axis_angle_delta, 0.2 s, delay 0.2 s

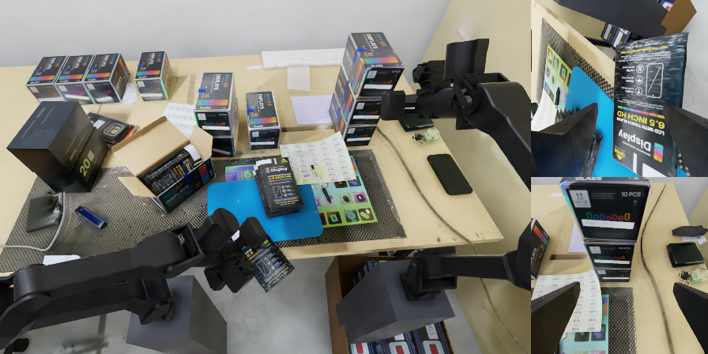R 353 -306 269, 75 1 -66, 0 -100 -2, 86. L 90 81 55, 19 -66 -73, -39 63 -67, 59. Camera -155 73 719, 58 -4 -81, -7 -100 0

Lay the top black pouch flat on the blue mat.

right position: 0.0 0.0 0.0; rotation: -0.01 -0.85 0.52 0.1
left position: -2.2 0.5 -0.6; rotation: 0.04 0.70 -0.71 1.0; gripper: 6.1
